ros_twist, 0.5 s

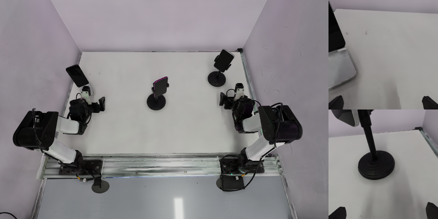R 377 -387 76, 93 6 -35, 3 -99 -10, 95. L 370 371 65, 90 -11 -42, -9 -99 6, 95. Camera -150 -24 948, 45 1 -89, -1 -100 -1

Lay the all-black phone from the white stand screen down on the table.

right_twist: {linear: {x: 0.000, y: 0.000, z: 0.000}, angular: {x: 0.00, y: 0.00, z: 0.00}}
right_gripper: {position: 0.095}
left_twist: {linear: {x: 0.057, y: 0.077, z: 0.138}, angular: {x: 0.03, y: 0.15, z: 0.60}}
left_gripper: {position: 0.095}
